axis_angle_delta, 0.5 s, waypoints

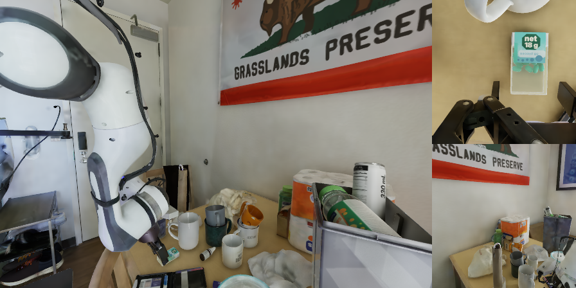R 457 120 25, 34 6 -94, 11 -99 -2, 67. Camera 247 -464 517, 62 78 -12, 78 -62 1

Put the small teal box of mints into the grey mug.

position: 0.6 -0.1 -1.1; rotation: -0.87 -0.36 -0.34 0.9; gripper: 6.7
